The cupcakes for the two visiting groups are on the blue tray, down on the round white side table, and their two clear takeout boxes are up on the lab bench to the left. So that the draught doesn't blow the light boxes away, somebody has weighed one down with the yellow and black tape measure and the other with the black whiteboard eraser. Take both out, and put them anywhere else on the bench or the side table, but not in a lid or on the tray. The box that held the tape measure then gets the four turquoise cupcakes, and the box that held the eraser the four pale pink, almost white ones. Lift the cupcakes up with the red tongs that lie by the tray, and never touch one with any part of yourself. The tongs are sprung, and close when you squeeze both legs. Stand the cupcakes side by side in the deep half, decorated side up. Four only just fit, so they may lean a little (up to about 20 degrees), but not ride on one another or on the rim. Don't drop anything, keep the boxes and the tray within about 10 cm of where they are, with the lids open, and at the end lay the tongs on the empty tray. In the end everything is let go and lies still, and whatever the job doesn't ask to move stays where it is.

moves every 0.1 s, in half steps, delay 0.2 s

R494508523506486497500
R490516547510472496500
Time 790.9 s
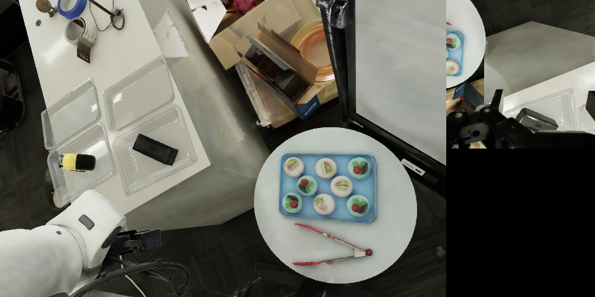C564 R399621242478597505403479491088e434538121

R486524568516460493500
R482528581518454493500
R480528588518450493500
R479526592520450494500
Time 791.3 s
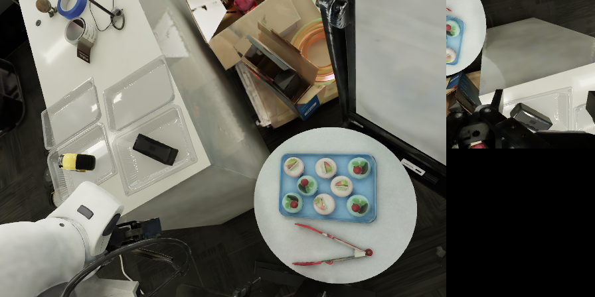C564 R398624248479597509405481476088e434537126

R482522595521450496500
R483522596520450497500
R484522595521450499500
R482522595520450500500
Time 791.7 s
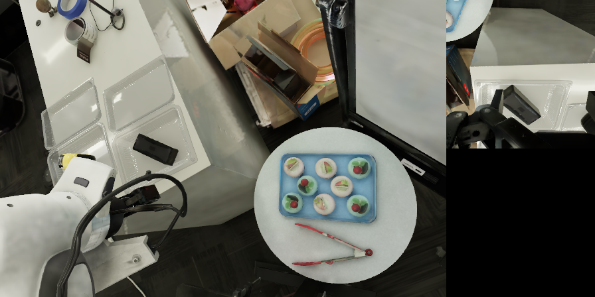C564 R395629259478597513413487452088e433536136

R477522596520450503500
R475522596520450506500
R475520593518452507500
R476518586518458507500
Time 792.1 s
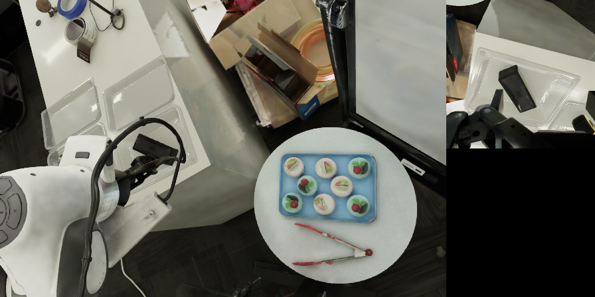C564 R393633270475595517427493432088e432536147

R480514576516464507500
R483506557511476506500
R484502549510480504500
R486498545508482506500
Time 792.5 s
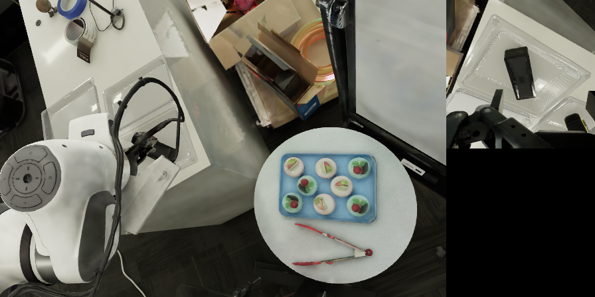C564 R391637279469593518441496419088e431537156

R486498542510482507500
R489500540508484506500
R490500538508486506500
R492500537507486504500
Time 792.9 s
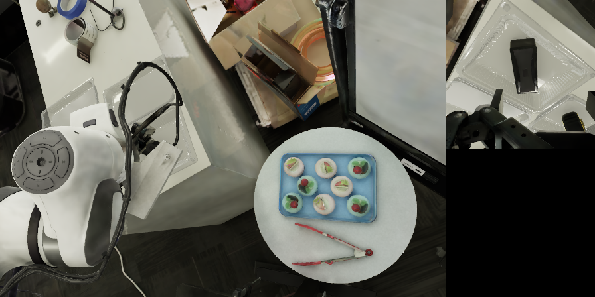C564 R390638283466592518448498415088e430538160

R490500535508486506500
R492498534507488504500
R493496527506492503500
R494494523506496503500
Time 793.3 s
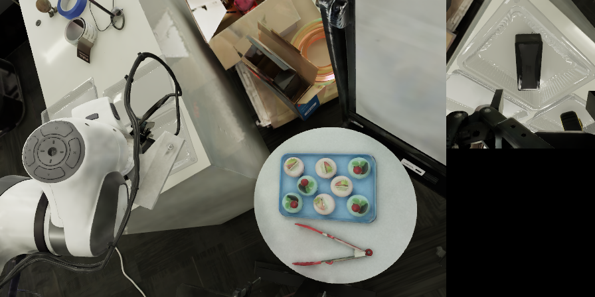C564 R389639286464592518453499412088e430539163

R496492518
R496492516
R496492516
R496492516
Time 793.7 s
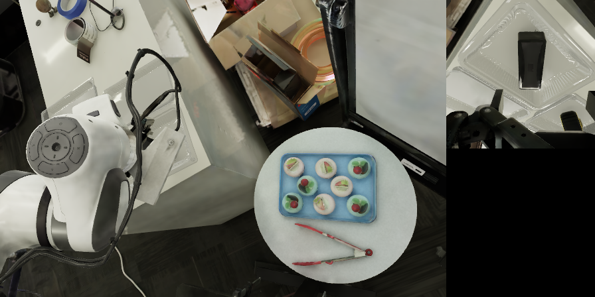C564 R389639287464591518454499411088e429539164

R497494514
R497498511
R499500507
hold
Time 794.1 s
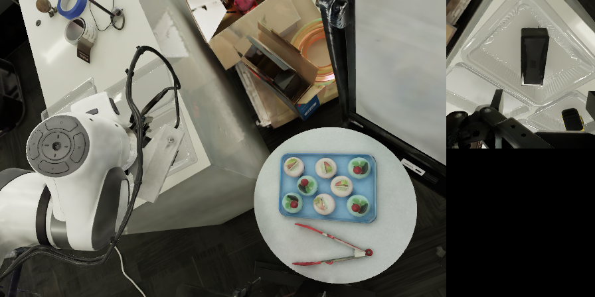C564 R389638288463591520454500411088e429539165

hold
hold
hold
hold
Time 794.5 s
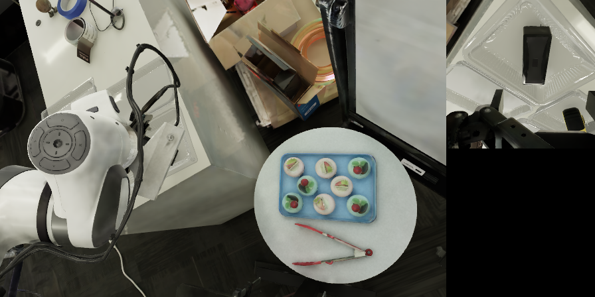C564 R388638289463591520454500411088e429539166

R490528501500498500494
R480556506500496500494
R477568506
R473584510499496499500
R470590510
R470578510
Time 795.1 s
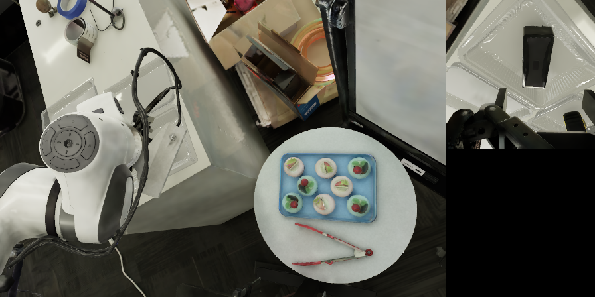C564 R386646290462591519456500410082e427541170

R466578511500498500493
R466572514500498500493
R466566517500498500494
R475546514
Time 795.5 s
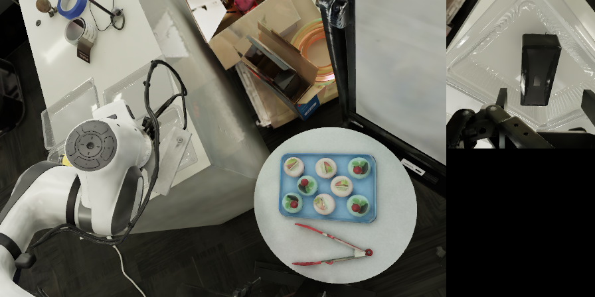C564 R382658291463591518456500410074e425544177

R476538513
R479532513
R479528510
R480526508
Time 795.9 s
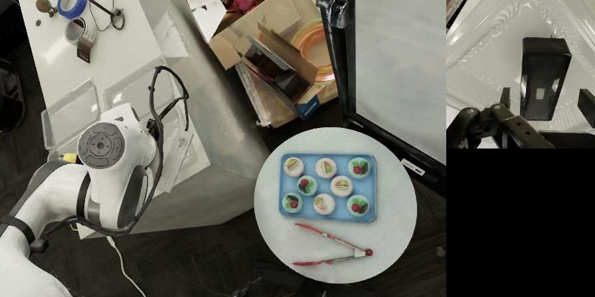C564 R379666293463591518457500410075e422547182

R482524507
R484520507
R484518507
R486516506
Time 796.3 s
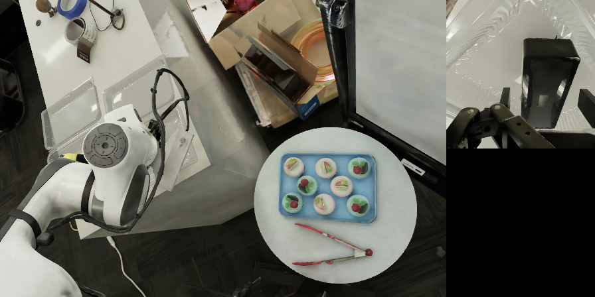C564 R377670294463591518457500410075e421549185

R484516504
R487512504
R489506503
R490502501
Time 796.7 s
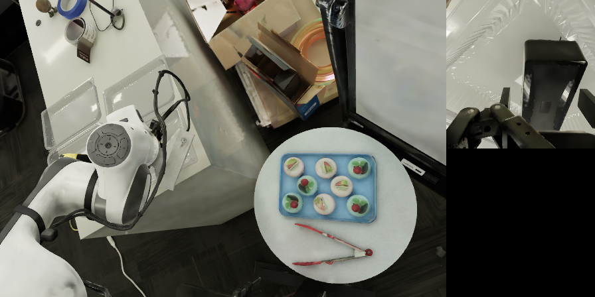C564 R376672294463591518457500410075e421550187

R490498501
R492498500
R492498500
R494498500
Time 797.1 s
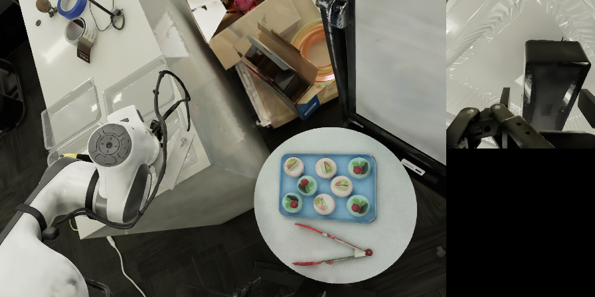C564 R376673295463591518457500410075e420551187

hold
hold
hold
R504500501
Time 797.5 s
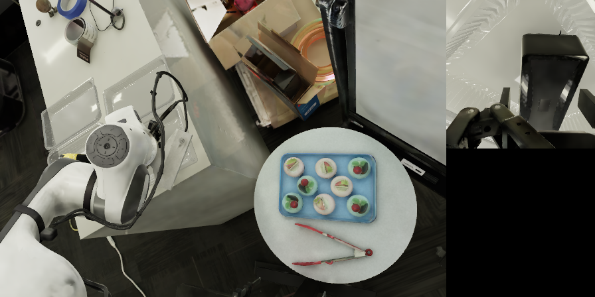C564 R374672295463591518457500410075e420551187

hold
hold
hold
hold
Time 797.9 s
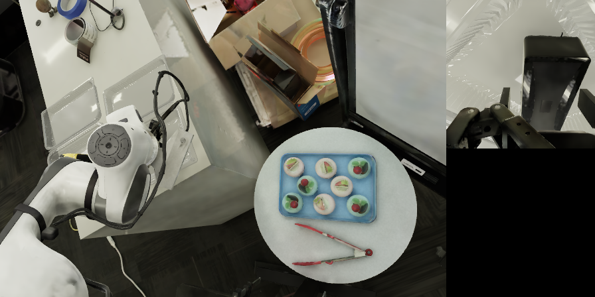C564 R375672295462591518457500410075e421551187

R499500499500500500461
R500500500500500500461
R500500500500500500464
R500500500500500500474
